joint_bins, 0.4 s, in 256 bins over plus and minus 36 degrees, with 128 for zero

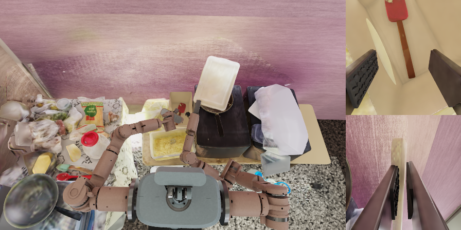R joints -68 104 31 -92 -86 74 -24, 553 -109 471, 94 -23 24, -23 9 97, 7. L joints 6 105 37 -46 -86 41 -46, 622 22 154, 43 -16 -89, -45 -89 -6, 59. Camera -94 19 1506, 48 2 -88, 3 -100 0

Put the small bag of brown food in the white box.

128 128 128 128 128 128 128 0 119 127 114 124 125 147 203 187
